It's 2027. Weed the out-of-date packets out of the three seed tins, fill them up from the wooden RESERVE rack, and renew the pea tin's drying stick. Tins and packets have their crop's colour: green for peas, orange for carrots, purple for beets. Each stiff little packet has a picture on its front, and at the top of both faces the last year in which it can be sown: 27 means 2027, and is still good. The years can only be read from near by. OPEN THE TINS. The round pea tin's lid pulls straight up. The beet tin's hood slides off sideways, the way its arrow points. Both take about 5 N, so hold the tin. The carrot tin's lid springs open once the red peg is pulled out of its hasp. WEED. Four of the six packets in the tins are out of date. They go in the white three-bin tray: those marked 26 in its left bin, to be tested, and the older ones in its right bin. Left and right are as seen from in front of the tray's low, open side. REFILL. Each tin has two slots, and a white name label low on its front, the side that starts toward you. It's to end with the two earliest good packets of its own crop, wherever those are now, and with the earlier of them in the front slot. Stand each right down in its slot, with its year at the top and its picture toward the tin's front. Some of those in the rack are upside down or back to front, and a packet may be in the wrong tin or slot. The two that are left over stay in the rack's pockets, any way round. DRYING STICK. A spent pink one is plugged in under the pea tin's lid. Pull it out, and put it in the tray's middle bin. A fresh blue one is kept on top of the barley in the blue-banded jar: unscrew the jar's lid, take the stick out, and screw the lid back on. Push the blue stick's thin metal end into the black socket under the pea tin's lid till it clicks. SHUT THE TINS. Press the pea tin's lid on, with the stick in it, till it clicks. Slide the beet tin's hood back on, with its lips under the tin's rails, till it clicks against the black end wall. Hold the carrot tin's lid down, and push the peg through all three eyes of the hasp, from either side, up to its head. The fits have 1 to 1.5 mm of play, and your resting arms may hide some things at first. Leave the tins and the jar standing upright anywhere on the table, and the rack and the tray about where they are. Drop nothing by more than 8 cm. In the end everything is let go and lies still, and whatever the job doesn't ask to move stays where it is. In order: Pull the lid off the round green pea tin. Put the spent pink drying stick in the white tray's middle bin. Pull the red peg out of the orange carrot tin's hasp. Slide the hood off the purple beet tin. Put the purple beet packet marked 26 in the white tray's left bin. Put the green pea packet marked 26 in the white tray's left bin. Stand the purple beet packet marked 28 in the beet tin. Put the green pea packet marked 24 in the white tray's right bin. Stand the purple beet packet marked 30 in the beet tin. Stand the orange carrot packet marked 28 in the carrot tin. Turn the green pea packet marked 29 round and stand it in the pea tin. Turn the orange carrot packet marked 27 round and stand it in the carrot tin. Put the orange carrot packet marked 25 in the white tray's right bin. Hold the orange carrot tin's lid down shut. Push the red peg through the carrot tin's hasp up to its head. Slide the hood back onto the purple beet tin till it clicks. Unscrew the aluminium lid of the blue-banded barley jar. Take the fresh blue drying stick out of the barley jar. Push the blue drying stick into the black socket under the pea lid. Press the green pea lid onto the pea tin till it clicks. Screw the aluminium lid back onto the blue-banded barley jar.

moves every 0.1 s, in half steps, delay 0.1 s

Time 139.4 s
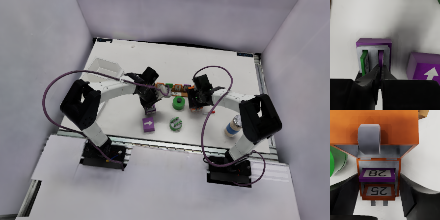C562 R550714374490587549598500520060 L488706366536593510525501403005

R500500500500500500460 L500500500500500500495
R501492492500506500490 L493472493496500502495
R502484484500512500490 L486446483494500505495
R501482468500526500490 L488414485494500505495
R501482454502538500490 L493388493
